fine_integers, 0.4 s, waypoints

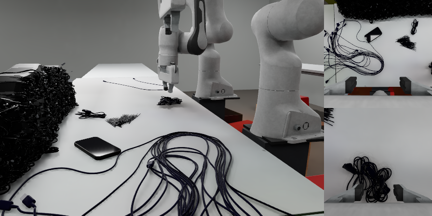R 249 -161 70, 1 1 -100, 13 -99 0, 54. L 329 310 307, 0 3 -100, -2 -100 -3, 78. Camera 468 1012 261, -16 -96 -23, -99 16 0
24902,-16063,7029,-31303,-2098,-212,5376,32852,31016,30700,-31157,378,19,7800

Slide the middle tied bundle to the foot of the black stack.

24304,-16441,6629,-31362,-2156,-37,5622,32849,31015,30697,-31157,378,21,7800
